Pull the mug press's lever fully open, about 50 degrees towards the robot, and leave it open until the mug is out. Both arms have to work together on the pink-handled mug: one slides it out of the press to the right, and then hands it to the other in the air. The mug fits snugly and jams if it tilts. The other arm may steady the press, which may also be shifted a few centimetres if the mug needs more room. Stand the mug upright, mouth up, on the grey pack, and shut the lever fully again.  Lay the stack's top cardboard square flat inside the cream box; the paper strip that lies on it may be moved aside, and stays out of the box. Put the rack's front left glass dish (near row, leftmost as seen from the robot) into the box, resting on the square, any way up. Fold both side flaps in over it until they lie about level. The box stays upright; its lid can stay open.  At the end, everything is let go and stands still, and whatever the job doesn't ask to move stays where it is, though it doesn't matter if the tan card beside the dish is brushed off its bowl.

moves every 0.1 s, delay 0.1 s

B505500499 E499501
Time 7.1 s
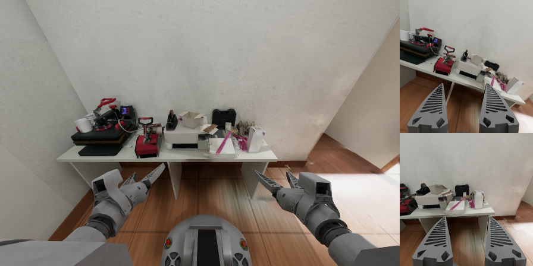C533 R577609333502535594600503497119e551566172 L450608336505535594594467507119e459567172 E500533

B510499500
B515499500
B519499500
B521499500
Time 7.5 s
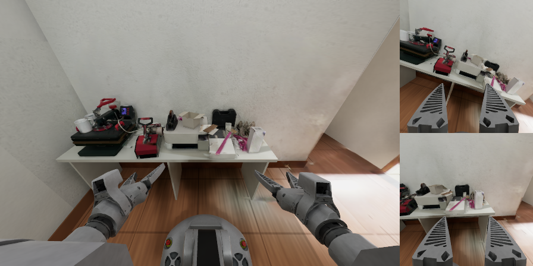C534 R572606332502535594600503497119e547563170 L445605335505535594594467508119e454564171 E500533

B522498500
B522498500
B522498500
B522497500
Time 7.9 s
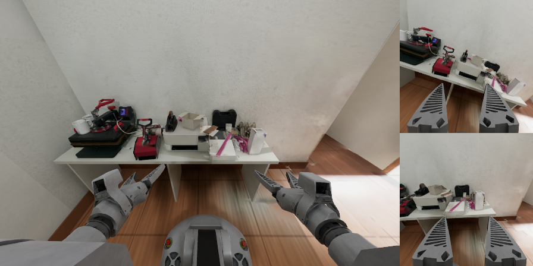C533 R574608335502535594600503497119e548565173 L447606338505535594594467508119e456566174 E500533

B522497500
B522497500
B522497500
B522497500
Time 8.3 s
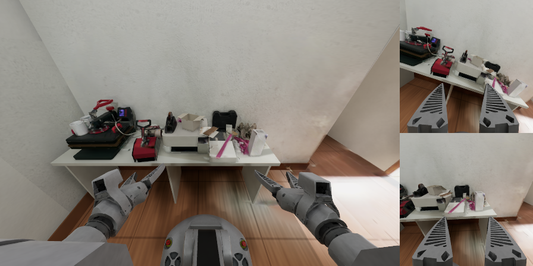C534 R573607333502535594600503496119e547564172 L447606337505535593594467507119e455565173 E500533

B522497500
B522497500
B522497500
B522497500
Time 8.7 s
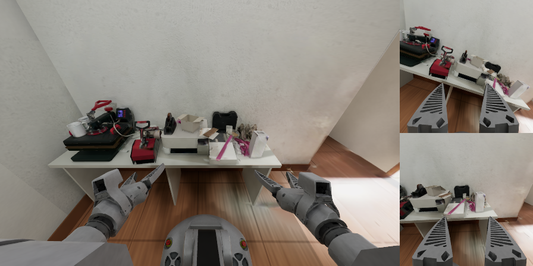C533 R574603334502535594600503496119e548560173 L448602338505535593594467507119e456562174 E500533

B522497501
B522497501
B522497500
B522497500
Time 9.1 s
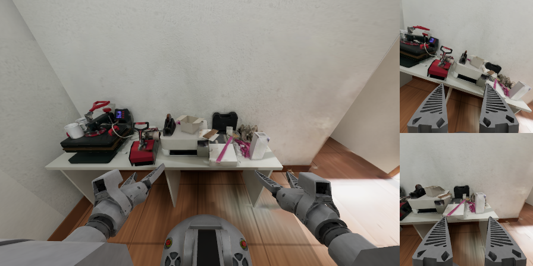C533 R574604335502535594600503497119e548561174 L447603339505535593594467507119e456563174 E500533

B522497500
B522497500
B522497500
B523497500
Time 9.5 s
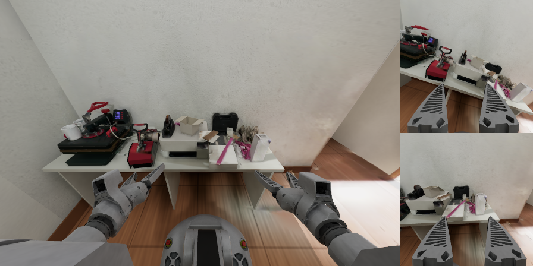C533 R573604336502535594600503497119e548561174 L446603339505535594594467508119e455563175 E500533

B523497500
B523497500
B522497500
B522497500
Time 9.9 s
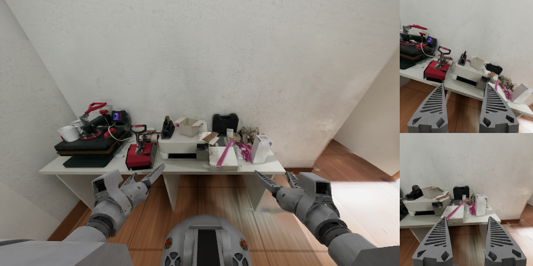C533 R573605336502535594600503496119e546562175 L446603340505535593594467507119e454563176 E500533

B522497500
B522498500
B522498500
B522497500
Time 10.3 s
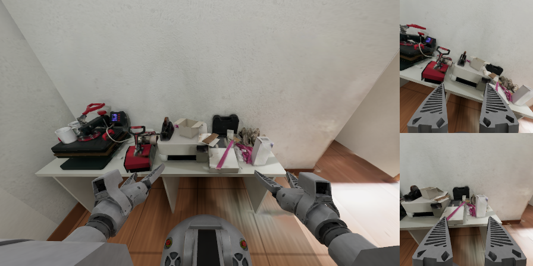C533 R573606337502535594600503497119e547563175 L446604340505535593594467508119e455564176 E500533

B522497500
B522497500
B522497500
B522497500
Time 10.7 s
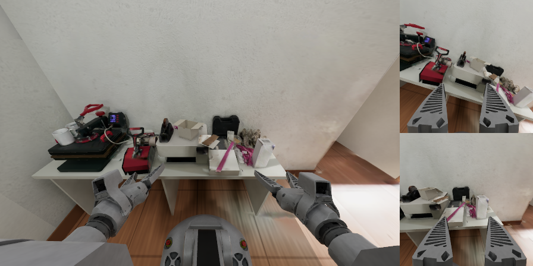C534 R574607335501535594600503498119e551564173 L448605337504535594594467509119e458565173 E500533

B522497500
B522497500
B522497500
B522497500
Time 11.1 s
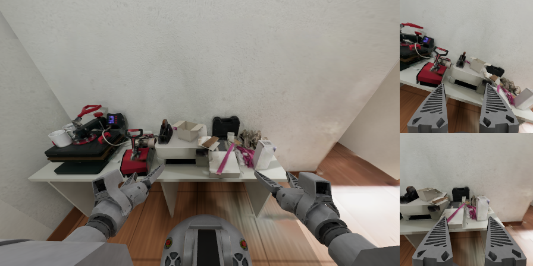C533 R573606334503535594600503496119e547563173 L447604338505535593594467507119e455564174 E500533

B522497500
B522497500
B523497500
B523497500
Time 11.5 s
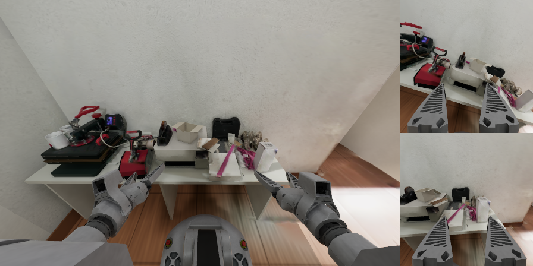C533 R575605338502535594600503497119e549562177 L448603341505535593594467508119e457563177 E500533

B523497501
B522497500
B522497500
B522497500
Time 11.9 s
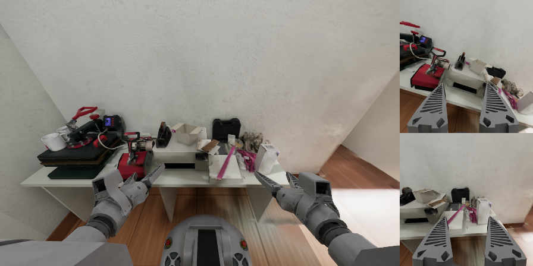C533 R574609332502535594600503496119e548566171 L447608336505535593594467507119e455568172 E500533

B522497500
B522497500
B522498500
B522498500
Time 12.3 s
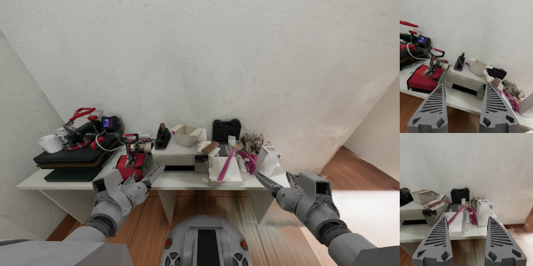C533 R574604334503535593600503495119e546561173 L447602339506535593594467506119e454562175 E500533

B522498500
B522497501
B522497501
B522497500
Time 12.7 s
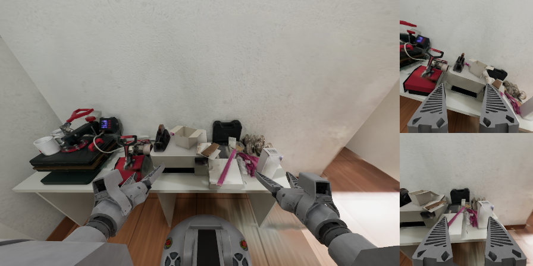C534 R574606332503535593600503495119e546563171 L447605337506535593594467506119e454565173 E500533

B522497500
B522497500
B522497500
B522497500
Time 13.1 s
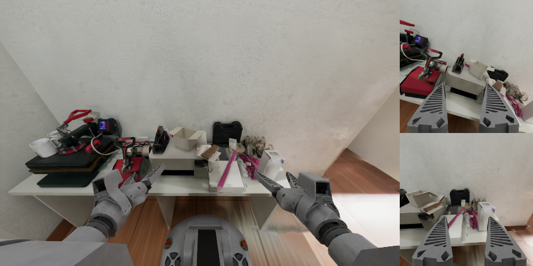C533 R578602333502535594600503497119e553559171 L451600336505535593594467508119e460560172 E500533

B522497500
B522497501
B522497500
B522497500
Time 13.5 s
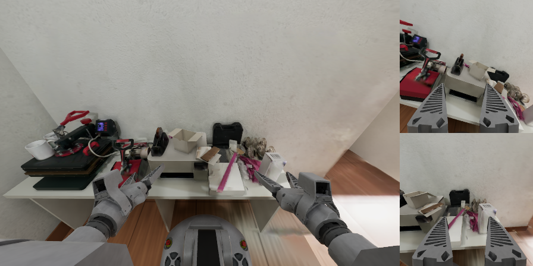C533 R574605339502535594600503497119e548562178 L447603342505535593594467508119e456563178 E500533

B523497500
B523497500
B523497500
B522497500
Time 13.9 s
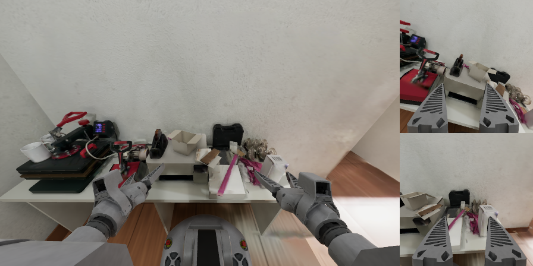C533 R572602336502535594600503497119e547559174 L445600338505535594594467508119e455560174 E500533

B522497501
B522497500
B522497500
B522497500
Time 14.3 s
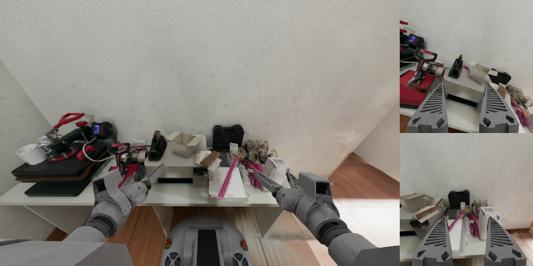C534 R572605335503535593600503496119e545562174 L445604339505535593594467507119e453563175 E500533

B522497500
B522497501
B522497500
B522497500
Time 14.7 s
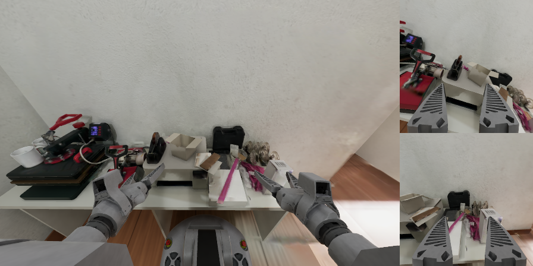C532 R572604338503535593600503496119e544561177 L445602343506535593594467507119e452562179 E500533

B522497500
B522497500
B522497501
B522497500
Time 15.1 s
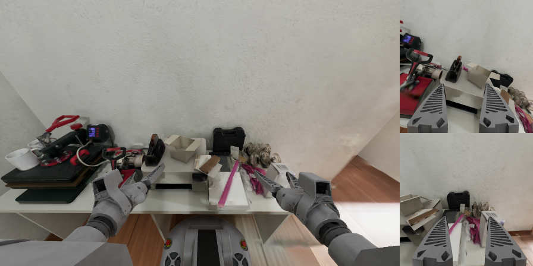C533 R567603335503535593600503496119e540560174 L440602339506535593594467507119e448561175 E500533

B522497500
B522498501
B522498500
B522497500
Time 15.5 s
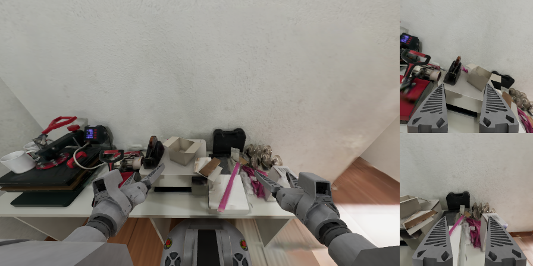C533 R575608334503535593600503496119e548565172 L448606338506535593594467507119e455566174 E500533

B522497500
B523497500
B523497501
B523497500
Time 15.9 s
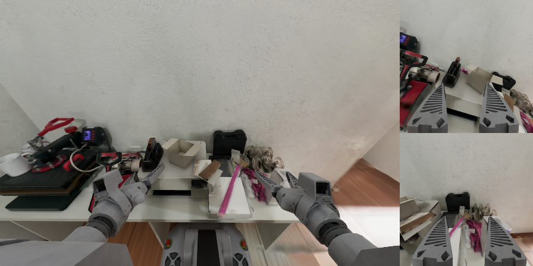C534 R572603334501535594600503497119e548561172 L446602336504535594594467508119e456562172 E500533

B522497500
B522497500
B522497500
B522497500
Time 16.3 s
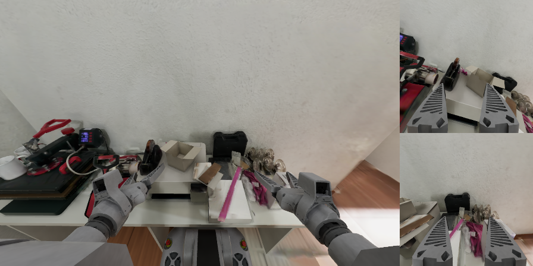C533 R577603333502535594600503497119e551561172 L450602337505535593594467508119e459562173 E500533

B522497500
B517498500
B512498500
B508498500
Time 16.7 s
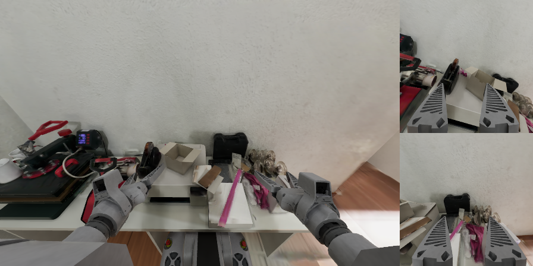C534 R574606335502535594600503497119e550563173 L448604337504535594594467508119e457564173 E500533

hold
hold
hold
hold
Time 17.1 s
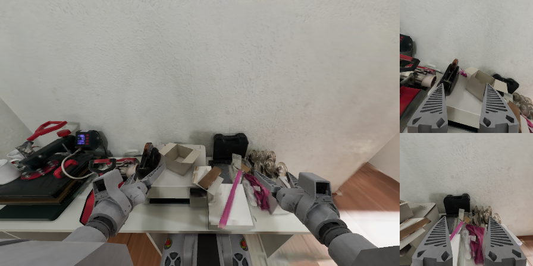C534 R574606334502535594600503497119e550563172 L448604337504535594594467508119e455565173 E500533

hold
L491499501500504506491
L482499503500509513491
L481497505500512515486e451508504
L483497506499512515491e446504505
L484499505498511516486
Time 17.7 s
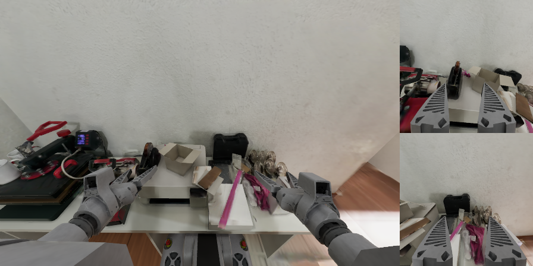C534 R574606334502535594600503497119e549563172 L438604337509538592599487496100e443566174 E500533

L484499505498511516492
L483500505497511515487
L483500505497511515492
L484498505497511515487
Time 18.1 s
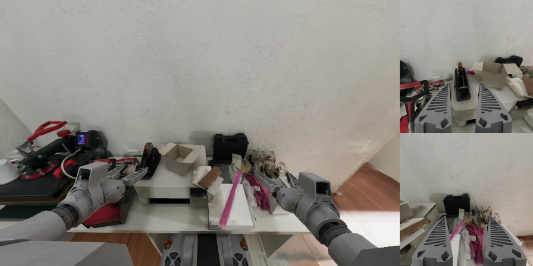C534 R574606334502535594600503497119e549563172 L430604339513543589598508482082e427566178 E500533

L482499504496511516492e456487514
L481499504495511516487e455483516
L483500504494511516492
L482499504494510516487
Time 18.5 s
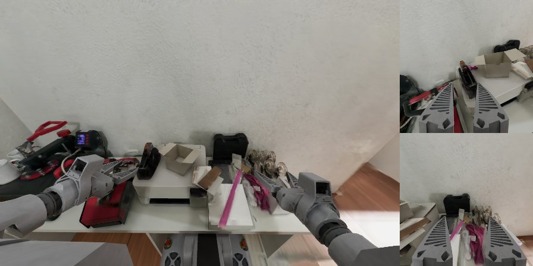C534 R574606334502535594600503497119e549563172 L421603341515552584590528467064e411561184 E500533

L480498505495510516491
L478499505495511516485
L477499504494511516491
L477499504494511516488
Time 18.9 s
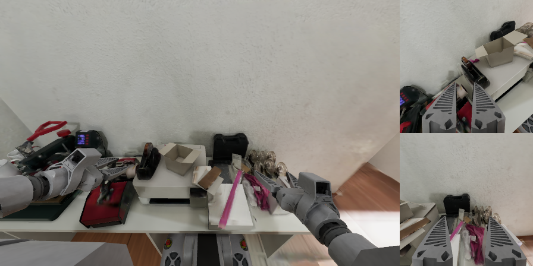C534 R574606334502535594600503497119e550563172 L411602343513561578577544453045e399552191 E500533

L477499504495511516493
L476500505495511516495
L476501505495511516500
L477502505496511516500
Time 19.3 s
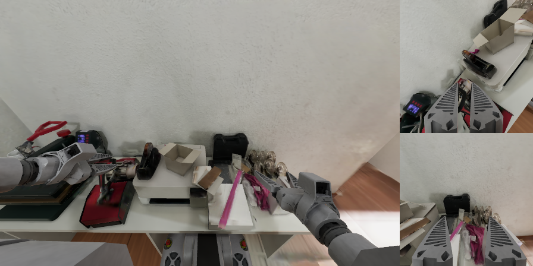C534 R574606334502535594600503497119e550563172 L400601345508568573558556441037e391542198 E500533

L477503504496511516500
L477505504495511516500
L478506504495511515500
L488505502497507509500
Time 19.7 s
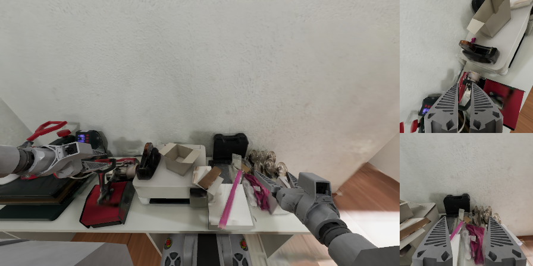C534 R574606334502535594600503497119e550563172 L390601348503573569535564431037e386534203 E500533

L490505501497506508500
L488505501497506510500
L488505502497506510500
L494504500497504506500
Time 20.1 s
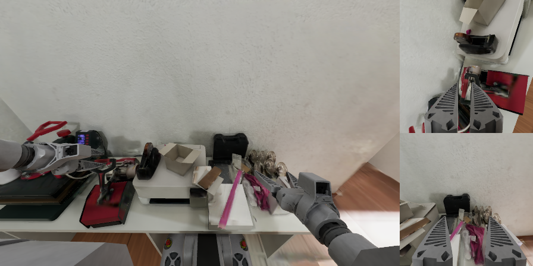C534 R574606334502535594600503497119e550563172 L386602349499574567523565428037e385531206 E500533

L495503500498504505500
L494503500498504505500
L493504500498504505500
L494504500498503504500
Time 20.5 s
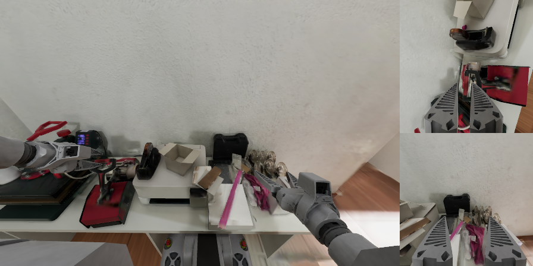C534 R574606334502535594600503497119e550563172 L383602350497576565514565425037e383529208 E500533

L495503499498503504500
L495503499498503504500
L495503500498503504500
L497503499499502503500
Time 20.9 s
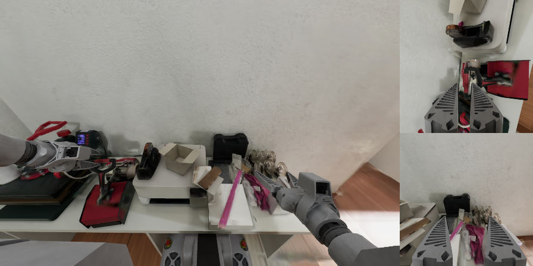C534 R574606334502535594600503497119e550563172 L381603350495577564509564424037e383528210 E500533

L499502499
L501502498
L501502499
L501502499
L501502499
L501501499
